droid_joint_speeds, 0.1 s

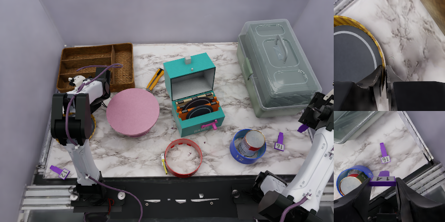R joints -36 57 74 -67 -1 -2, 183 -428 261, 53 -36 -77, -55 -84 1, 37. L joints -2 113 72 -38 -45 -52, 367 399 30, 15 71 -68, 85 -45 -29, 3. Camera -156 38 956, 48 0 -88, -1 -100 -1

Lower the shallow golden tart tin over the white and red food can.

[0.00, 0.00, 0.00, 0.00, 0.00, 0.00, 1.00, 0.00, -0.06, 0.09, -0.15, 0.02, 0.04, 1.00]
